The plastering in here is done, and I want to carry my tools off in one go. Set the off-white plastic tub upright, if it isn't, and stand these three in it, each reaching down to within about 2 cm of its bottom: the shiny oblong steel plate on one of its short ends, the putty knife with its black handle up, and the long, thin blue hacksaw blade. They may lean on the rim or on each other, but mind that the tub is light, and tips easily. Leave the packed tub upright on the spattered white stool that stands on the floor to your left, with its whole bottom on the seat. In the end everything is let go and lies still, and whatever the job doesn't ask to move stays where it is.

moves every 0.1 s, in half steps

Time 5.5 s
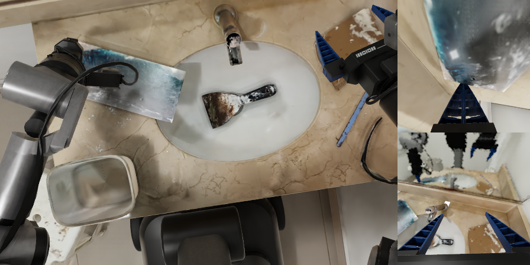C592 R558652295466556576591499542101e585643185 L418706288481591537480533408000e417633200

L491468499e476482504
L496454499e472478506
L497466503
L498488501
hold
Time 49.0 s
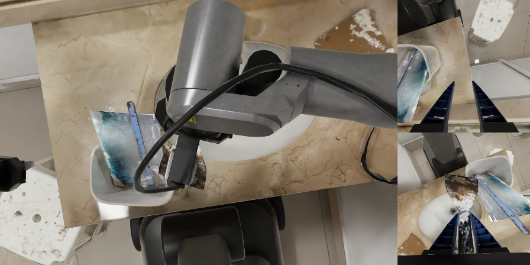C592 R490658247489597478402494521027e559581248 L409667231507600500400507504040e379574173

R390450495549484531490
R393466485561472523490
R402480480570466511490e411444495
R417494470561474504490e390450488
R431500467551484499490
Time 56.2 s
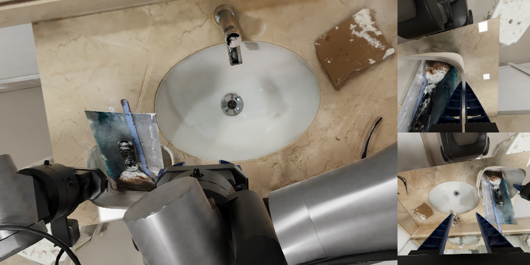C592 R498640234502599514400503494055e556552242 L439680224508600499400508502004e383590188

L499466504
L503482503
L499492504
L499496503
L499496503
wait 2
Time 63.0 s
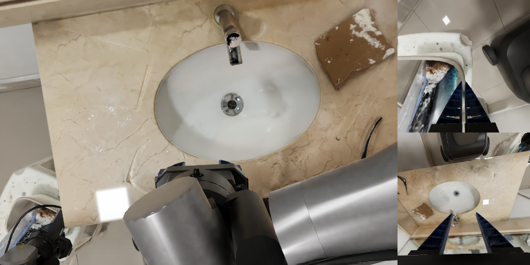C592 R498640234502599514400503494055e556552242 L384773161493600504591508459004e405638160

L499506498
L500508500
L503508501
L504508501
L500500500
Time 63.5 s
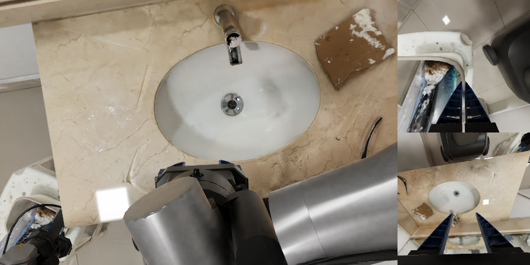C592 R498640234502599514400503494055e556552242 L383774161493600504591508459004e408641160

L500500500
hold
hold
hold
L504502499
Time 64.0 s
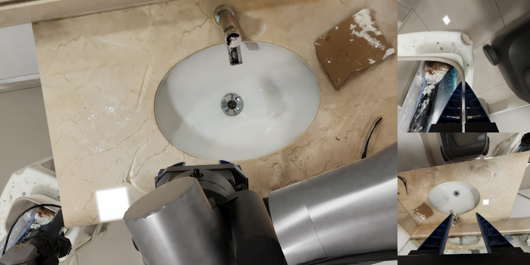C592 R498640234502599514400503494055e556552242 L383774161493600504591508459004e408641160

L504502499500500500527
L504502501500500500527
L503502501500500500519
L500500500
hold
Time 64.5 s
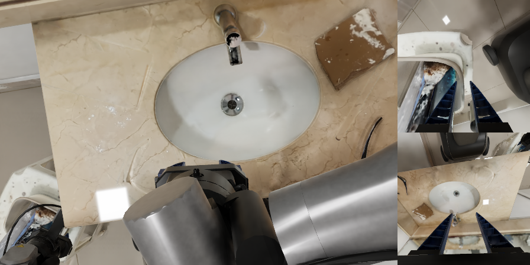C592 R498640234502599514400503494055e556552242 L383774161493600504591508459030e408641160

hold
hold
L500488500
L500476500
L501454497
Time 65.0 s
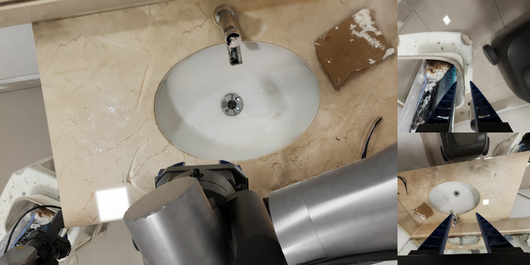C592 R498640234502599514400503494055e556552242 L383771161493600504591508459030e402636160

L506438498
L507428495
L508424497
L506454498
L503486501
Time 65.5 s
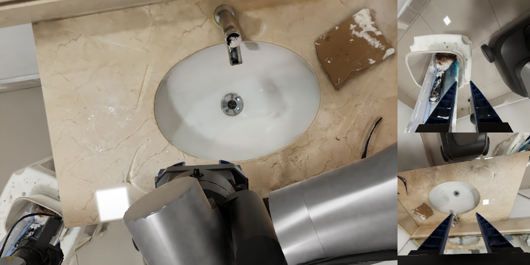C592 R498640234502599514400503494055e556552242 L384756161493600504591508459030e388620161

hold
hold
hold
hold
hold
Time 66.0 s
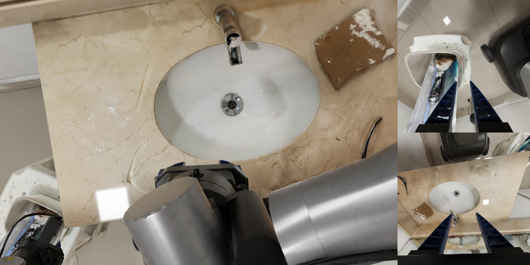C592 R498640234502599514400503494055e556552242 L384756161493600504591508459030e388620162

hold
hold
hold
hold
hold
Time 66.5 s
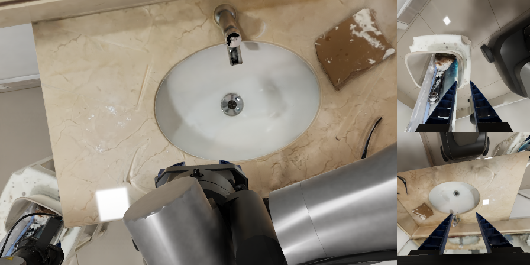C592 R498640234502599514400503494055e556552242 L384756161493600504591508459030e388620162

hold
hold
hold
hold
hold
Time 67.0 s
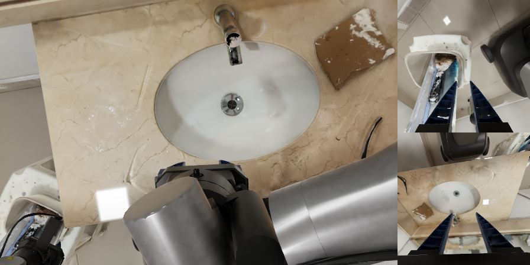C592 R498640234502599514400503494055e556552242 L384756161493600504591508459030e388620162

done
